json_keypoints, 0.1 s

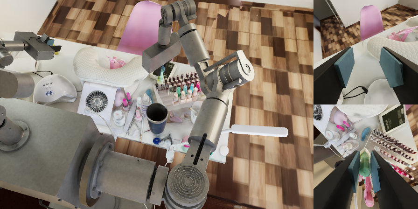R 473 -204 280, 2 7 -100, 82 -57 -2, 15. L 550 324 206, 72 -27 -64, -44 -89 -11, 42. Camera -119 -345 1049, 49 13 -86, 25 -97 0
{"right": {"points": [470.4, -212.1, 399.9, 458.6, -194.0, 280.6, 487.9, -214.1, 279.9]}, "left": {"points": [462.9, 357.0, 282.7, 536.1, 296.8, 202.9, 563.1, 352.0, 209.9]}}

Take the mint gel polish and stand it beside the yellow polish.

{"right": {"points": [466.6, -188.6, 399.5, 466.7, -169.1, 280.6, 479.5, -184.4, 279.8]}, "left": {"points": [444.3, 303.7, 293.5, 510.9, 239.0, 212.0, 543.5, 288.0, 221.5]}}
